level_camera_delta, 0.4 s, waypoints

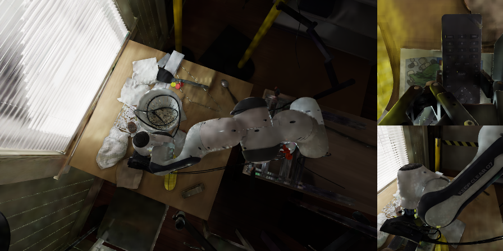R -209 1045 -2, -8 98 -19, -94 -1 33, 50. Camera 1101, 1 99 16, 100 -1 0

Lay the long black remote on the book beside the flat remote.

R490519504499503498461
